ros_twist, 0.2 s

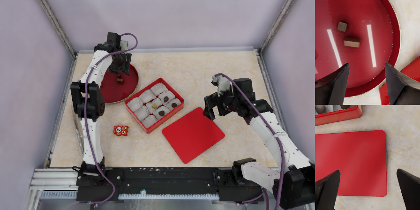R 266 -197 167, 53 46 -71, 54 -83 -14, 88. L 518 233 109, 43 -10 -90, -16 -99 3, 57. Camera -158 16 959, 49 3 -87, 1 -100 -3

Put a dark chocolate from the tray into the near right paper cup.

right_twist: {linear: {x: 0.000, y: 0.000, z: 0.000}, angular: {x: 0.00, y: 0.00, z: 0.00}}
right_gripper: {position: 0.089}
left_twist: {linear: {x: 0.081, y: 0.097, z: -0.046}, angular: {x: -0.02, y: -0.04, z: -0.44}}
left_gripper: {position: 0.057}
